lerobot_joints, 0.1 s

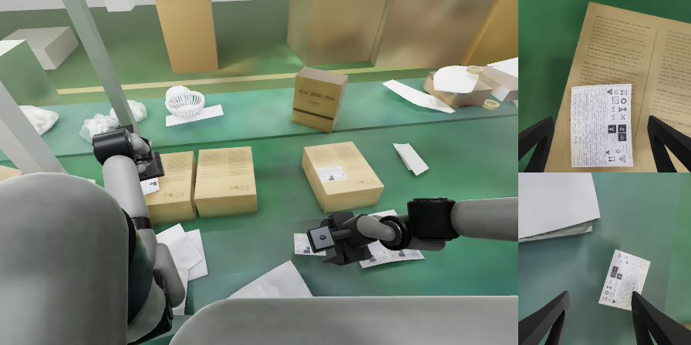R joints -48 63 -87 -119 -4 15 -25, 352 -86 94, 13 46 -88, 93 24 27, 51. L joints -4 6 24 -109 5 79 -1, 560 388 132, 53 21 -82, 37 -93 -1, 76. Torso joints 668. Base. Camera 63 59 640, 70 1 -71, 0 -100 -1
{"right_j1.pos": -48.5, "right_j2.pos": 62.8, "right_j3.pos": -86.9, "right_j4.pos": -118.6, "right_j5.pos": -3.6, "right_j6.pos": 15.3, "right_j7.pos": -24.6, "right_grip.pos": 57, "left_j1.pos": -4.4, "left_j2.pos": 5.8, "left_j3.pos": 24.1, "left_j4.pos": -108.8, "left_j5.pos": 4.8, "left_j6.pos": 79.1, "left_j7.pos": -0.6, "left_grip.pos": 84, "t1.pos": 667.5, "forward.pos": 0.0, "left.pos": 0.0, "turn_left.pos": 0.0}

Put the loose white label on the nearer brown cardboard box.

{"right_j1.pos": -47.6, "right_j2.pos": 59.5, "right_j3.pos": -82.4, "right_j4.pos": -116.0, "right_j5.pos": 4.1, "right_j6.pos": 20.0, "right_j7.pos": -27.8, "right_grip.pos": 76, "left_j1.pos": -3.2, "left_j2.pos": 5.3, "left_j3.pos": 24.2, "left_j4.pos": -112.4, "left_j5.pos": 4.8, "left_j6.pos": 79.1, "left_j7.pos": -0.1, "left_grip.pos": 84, "t1.pos": 667.5, "forward.pos": 0.0, "left.pos": 0.3, "turn_left.pos": 0.0}
